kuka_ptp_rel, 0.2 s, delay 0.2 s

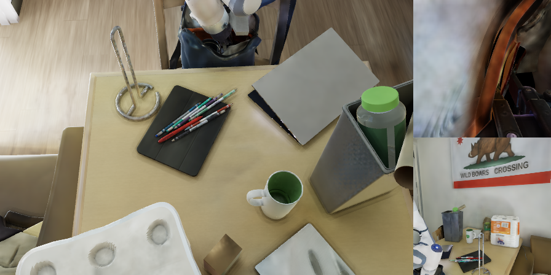R joints 16 37 -9 -135 58 149 34, 390 81 -60, -20 34 -92, 98 14 -16, 19. Camera 1281 112 974, -45 -6 -89, -14 99 0

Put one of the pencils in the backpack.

PTP_REL {A1 2.55, A2 -7.07, A3 -3.08, A4 -2.47, A5 -7.24, A6 -1.66, A7 5.08}
GRIP(19.4)
